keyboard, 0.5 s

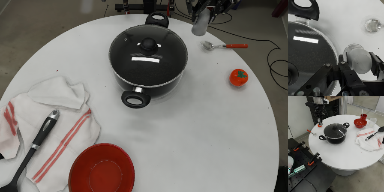R 167 370 439, 0 98 22, 100 0 0, 39. Camera 560, 0 89 46, 100 0 0

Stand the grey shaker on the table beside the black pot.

> d37 f99 s33 x39
